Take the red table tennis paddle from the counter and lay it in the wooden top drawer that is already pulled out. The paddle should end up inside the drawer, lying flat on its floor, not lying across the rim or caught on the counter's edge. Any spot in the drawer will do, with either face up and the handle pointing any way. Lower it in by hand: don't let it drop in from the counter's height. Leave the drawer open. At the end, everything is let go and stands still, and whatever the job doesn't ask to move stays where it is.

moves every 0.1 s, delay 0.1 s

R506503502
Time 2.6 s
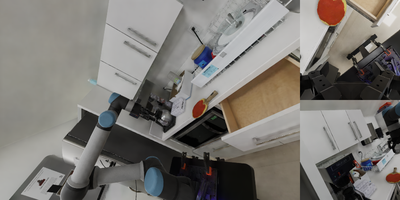C509 R428550419501600502510502400085

R512505504
R528513509500502500500
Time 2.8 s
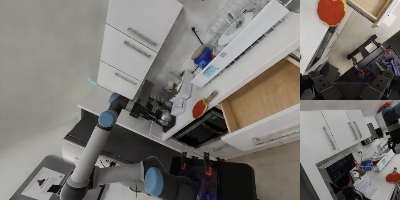C509 R429550419501600502510502400085

R539518512500503500500
R555526517500507500500
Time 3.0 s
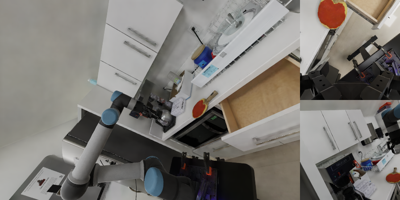C509 R432551420501600502509502400085

R563529520499509501500
R568533522499513501500
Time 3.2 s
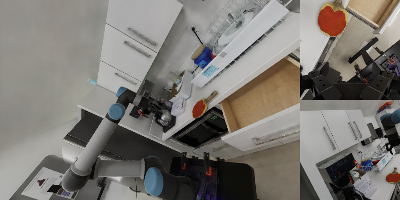C509 R445557424501600502504502400085

R568533521499515501500
R565537520499517501500
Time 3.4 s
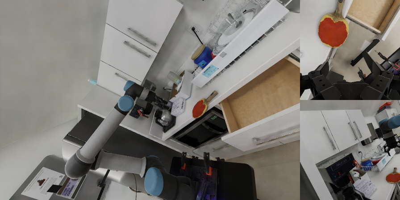C509 R454561427501600501499501400085

R564539519499517501500
R560546518499515501500
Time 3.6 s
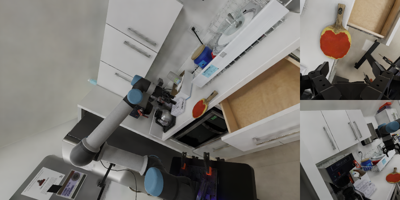C509 R469569432500600501486501401085

R558549517500514500500
R551557515500511501500
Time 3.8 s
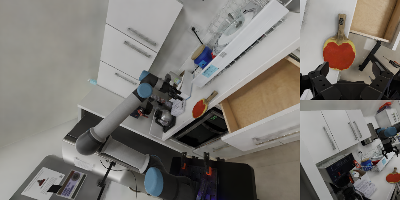C509 R477575435500600500478500402085

R545561514500509501500
R531561509499505501500
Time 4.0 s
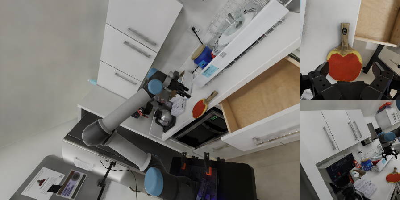C509 R487584438500600501471501404085

R521558506
R509542502
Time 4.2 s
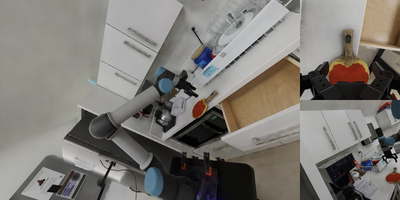C509 R495598440500600500467500406085

R503530501
R498514499
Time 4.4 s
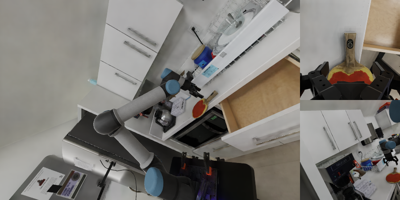C509 R497605441500600500467500406085

R498508499
R498503499
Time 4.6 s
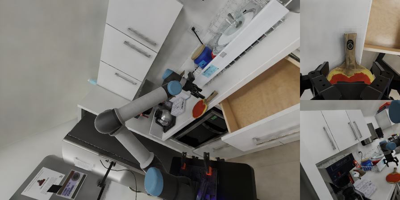C509 R497607441500600500467500406085

R498503499
R498502499
R498502499
R498502499
R499502499
hold
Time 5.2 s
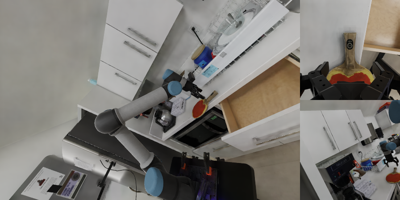C509 R497608440500600500467500406085

hold
hold
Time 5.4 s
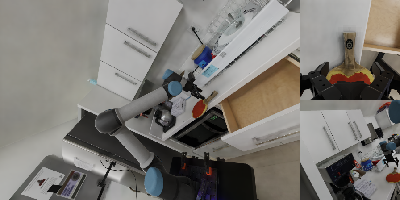C509 R497608440499600500467500406085

hold
R503503499500500500483
R507506498500500500483
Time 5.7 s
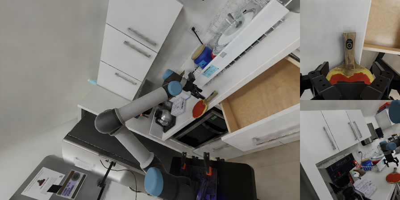C509 R497608440499600500467500406085

R511517498500500500471
R513525498500500499486
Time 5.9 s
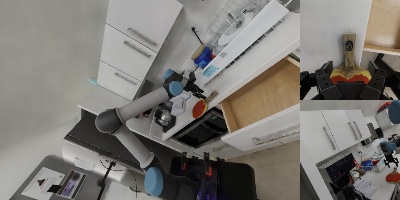C509 R498610440499600500467499406069

R509526499501500499477
R505521499501500499489
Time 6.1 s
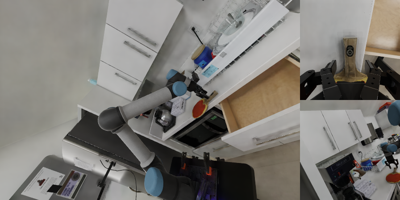C509 R500615440500600500467500406056

R501514500500500500490
R501511500
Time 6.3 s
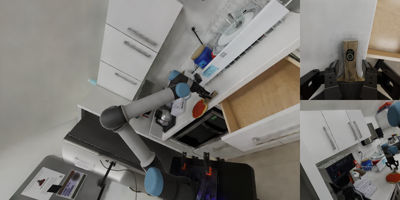C509 R501618439500600500467500406045

R500505500500500500493
R500501501500500500493
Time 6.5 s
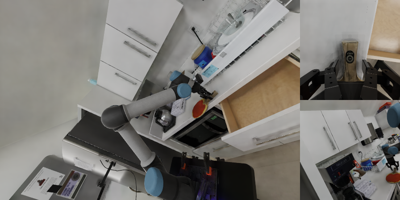C509 R501620439500600500467500406045

R500499501500500500488
R500499501500500500495
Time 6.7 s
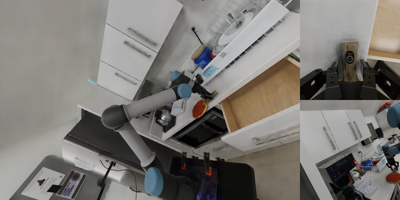C509 R501620439500600500466500406038

R500499501501499500491
hold
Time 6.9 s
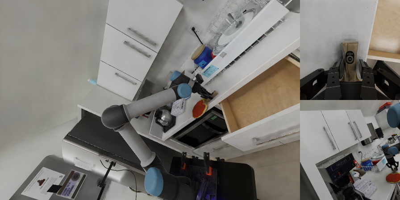C509 R501620439500600500466500406033

R500499500500500500491
R500499500500500500494
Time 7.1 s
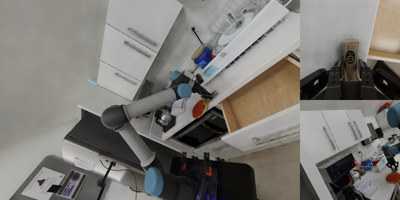C509 R501620439500600500467500406029

R500498500500500500471
R500498500500500500471
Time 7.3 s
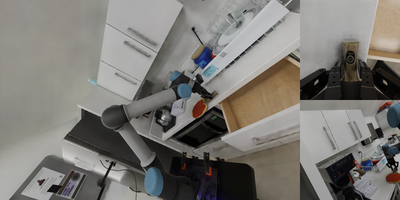C509 R501620439500600500467500406029

R500499500500500500471
hold
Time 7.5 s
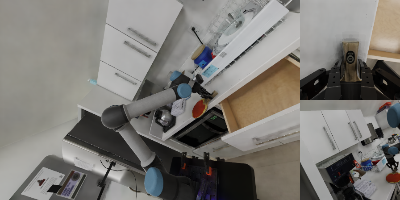C509 R500620439500600500467500406029

hold
hold
